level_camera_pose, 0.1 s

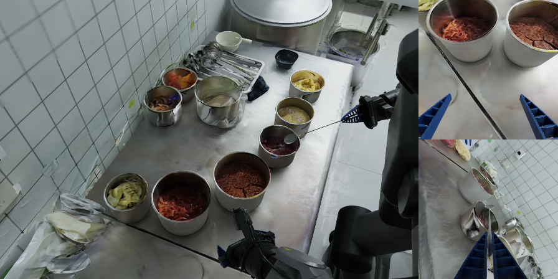R 496 932 880, -93 18 -31, -32 -78 53, 6. L 74 944 419, -33 70 63, 88 0 47, 100. Camera 1109, 0 76 64, 100 0 0
R624733470407518469468422553006 L519736355467570563588500547100

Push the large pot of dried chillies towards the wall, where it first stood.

R620733466410515459462427557000 L513739358469571563590500544101
